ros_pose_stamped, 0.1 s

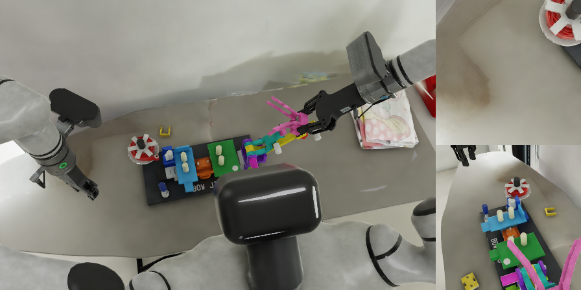R 315 -177 198, 11 66 -74, 97 -24 -7, 33. L 279 304 133, 0 0 -100, -64 -77 0, 33. Camera -61 85 870, 47 -9 -88, -20 -98 0
right_pose: {position: {x: 0.3154, y: -0.1774, z: 0.1978}, orientation: {x: -0.743, y: -0.564, z: -0.263, w: 0.245}}
right_gripper: {position: 0.0328}
left_pose: {position: {x: 0.2787, y: 0.3036, z: 0.1327}, orientation: {x: 0.940, y: -0.342, z: 0.002, w: 0.001}}
left_gripper: {position: 0.0327}

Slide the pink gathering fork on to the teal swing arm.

right_pose: {position: {x: 0.3065, y: -0.1713, z: 0.1971}, orientation: {x: -0.719, y: -0.586, z: -0.271, w: 0.258}}
right_gripper: {position: 0.0000}
left_pose: {position: {x: 0.2788, y: 0.3036, z: 0.1328}, orientation: {x: 0.940, y: -0.341, z: 0.002, w: 0.000}}
left_gripper: {position: 0.0336}
